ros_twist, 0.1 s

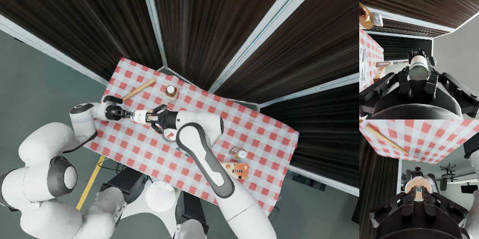R 524 183 304, -23 88 -41, -97 -26 0, 17. L 513 249 269, 23 -88 40, -9 39 92, 55. Camera 531 37 1143, 4 2 -100, 37 -93 0

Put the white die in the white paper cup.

right_twist: {linear: {x: 0.005, y: -0.005, z: 0.003}, angular: {x: 0.00, y: 0.00, z: 0.00}}
right_gripper: {position: 0.032}
left_twist: {linear: {x: 0.000, y: 0.000, z: 0.000}, angular: {x: 0.00, y: 0.00, z: 0.00}}
left_gripper: {position: 0.055}
